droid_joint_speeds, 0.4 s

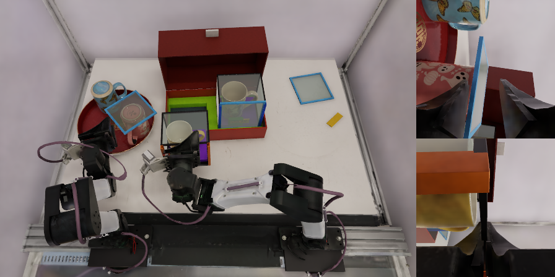R joints 79 110 66 43 75 -89, 251 66 239, 100 7 0, 0 1 100, 2. L joints 15 76 9 61 -4 -89, 346 371 143, 94 30 -16, 15 4 99, 39. Camera -174 9 981, 49 2 -87, 1 -100 -1

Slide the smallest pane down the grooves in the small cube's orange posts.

[0.00, 0.00, 0.00, 0.01, -0.02, 0.00, 1.00, 0.01, 0.14, 0.03, 0.03, 0.03, -0.01, 0.54]
